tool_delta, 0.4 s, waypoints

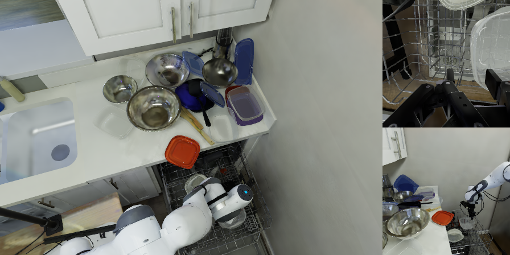R 158 1300 194, -19 98 -8, 94 20 29, 44. Camera 1187, 1 89 46, 100 -1 0

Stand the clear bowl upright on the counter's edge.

R504513506499499496501
